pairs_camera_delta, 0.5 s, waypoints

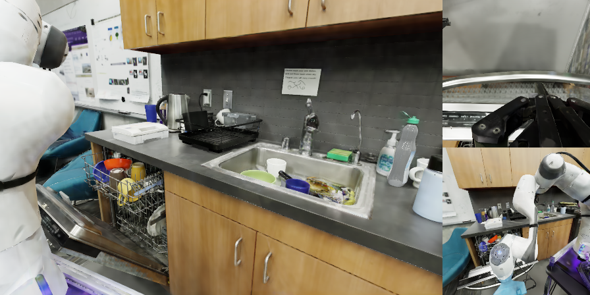R -759 253 757, 15 85 50, -81 -18 55, 0. Camera 306, 3 -96 -28

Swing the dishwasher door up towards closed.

position x=-25 y=+96 z=+40 rotation rx=+1.9 ry=+1.1 rz=-1.0
